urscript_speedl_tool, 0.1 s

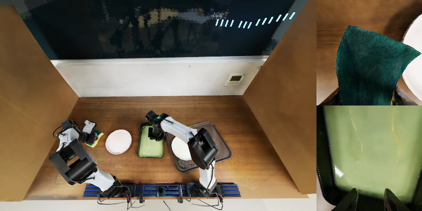R -44 775 340, -23 97 -1, 97 23 -1, 27. L -451 773 350, 7 92 38, 99 -1 -16, 44. Camera 879, -1 78 63, 100 2 0

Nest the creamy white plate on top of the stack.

speedl(in_tool([-0.028, 0.253, -0.081, 0.00, 0.00, 0.00]), a=5) # right
rq_move(176) # right
speedl(in_tool([0.000, 0.000, 0.000, 0.00, 0.00, 0.00]), a=5) # left
rq_move(255) # left
